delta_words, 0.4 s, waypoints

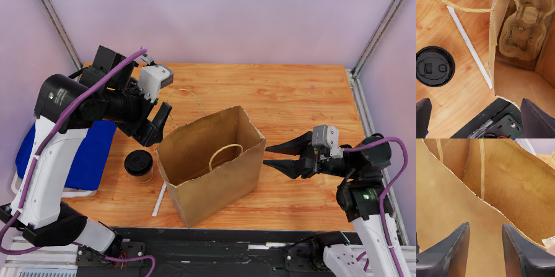R 141 615 322, -98 -4 20, 20 -17 96, 30. L -139 592 383, 42 80 42, 74 -3 -67, 72. Camera 959, 0 86 51, 100 0 0

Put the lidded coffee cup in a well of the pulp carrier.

R right 0 open 1 L left 66 down 26 away 51 tipnear 2 ccw 11 tipleft 4 open 1
